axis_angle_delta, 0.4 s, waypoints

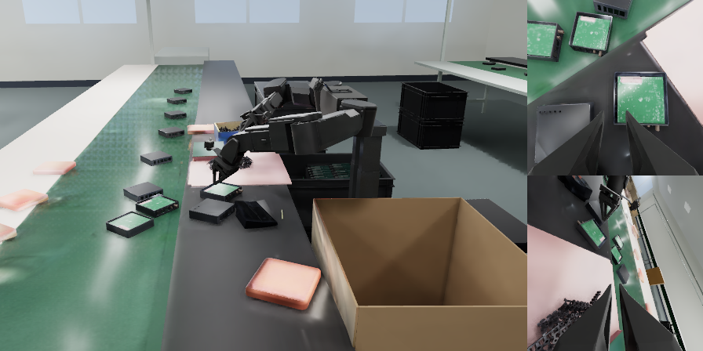R 377 -107 162, 60 72 -34, 57 -9 81, 11. L 474 204 83, 42 -28 -86, -56 -83 -1, 31. Camera 475 1723 650, -10 -93 -34, -99 10 0

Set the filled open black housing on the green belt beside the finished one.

right position: -0.1 0.0 0.0; rotation: -0.38 -0.56 0.74 0.1; gripper: 1.0
left position: 0.5 -0.3 -1.0; rotation: -0.04 0.06 -1.00 0.6; gripper: 3.2
